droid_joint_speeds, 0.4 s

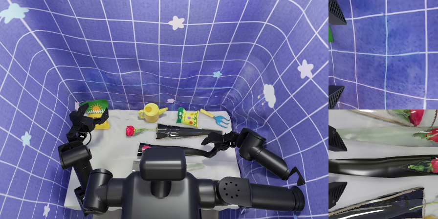R joints -95 -98 118 -133 -29 21 51, 289 -252 71, 1 50 -87, 100 -3 0, 60. L joints 2 14 35 -143 8 63 -44, 485 351 263, 93 -24 -26, -25 -97 -1, 108. Camera -101 -5 1235, 50 -1 -87, 0 -100 1

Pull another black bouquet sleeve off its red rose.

[0.05, 0.13, 0.10, 0.04, -0.04, 0.00, -0.22, 0.44, 0.00, 0.00, 0.00, 0.00, 0.00, 0.00, 0.00, 0.00]
